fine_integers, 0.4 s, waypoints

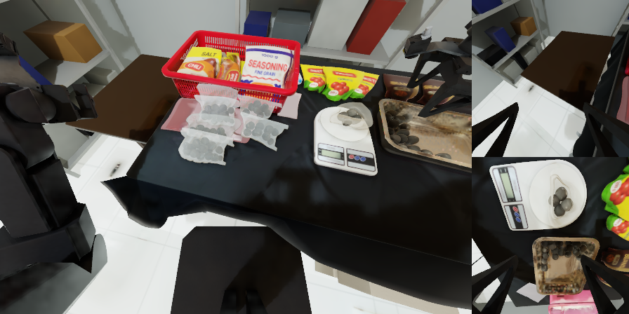R 504 -385 160, 1 0 -100, 95 -30 1, 99. L 497 421 147, 75 38 -54, 34 -92 -18, 99. Base. Camera 217 25 380, 51 0 -86, 1 -100 0
50434,-38472,16027,25264,18579,138,9872,49678,42139,14657,-24862,-3160,-12861,9900,0,0,0

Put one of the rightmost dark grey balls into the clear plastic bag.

50426,-38476,16036,25265,18576,151,9871,49699,42138,14659,-24861,-3162,-12861,9900,965,-25,16
